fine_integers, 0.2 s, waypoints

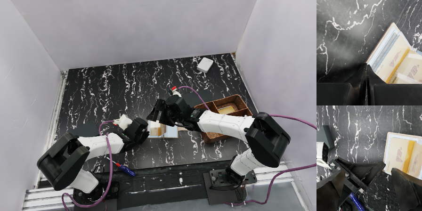R 277 13 120, 57 56 -60, 3 -75 -66, 75. L 252 69 18, 63 -18 -76, 49 -67 56, 0. Camera -143 26 891, 54 -4 -84, -10 -99 -2
27714,1252,11989,-23150,2381,-7471,7475,25183,6941,1799,24200,9670,7669,0

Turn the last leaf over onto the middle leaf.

27936,1279,9082,-23724,2822,-7377,5805,25001,7303,1015,24472,9704,7597,0
